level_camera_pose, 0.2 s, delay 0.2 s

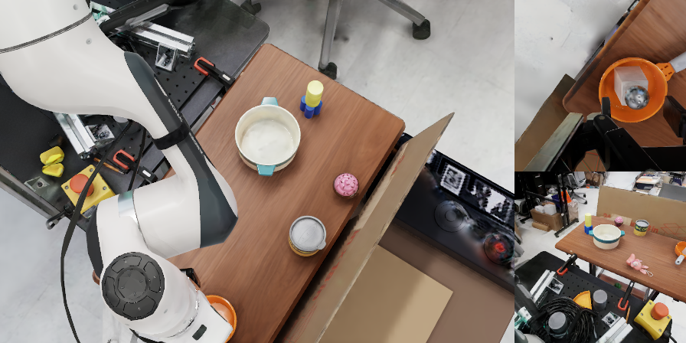R -98 944 50, 10 99 -6, -10 7 99, 55. Camera 1041, 0 95 31, 100 0 0
R476736262510599494490507599055

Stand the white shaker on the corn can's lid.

R476747263511599492491509599054
